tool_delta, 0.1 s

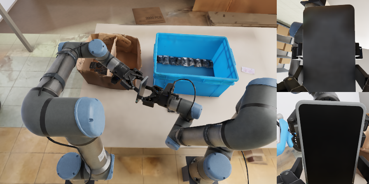R 30 726 463, -88 13 46, 48 25 84, 88. L 38 692 469, 79 28 -54, 48 26 84, 81. Camera 1022, 2 85 53, 100 -2 0

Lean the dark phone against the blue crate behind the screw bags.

R499500507500500500501 L500500500500500500460
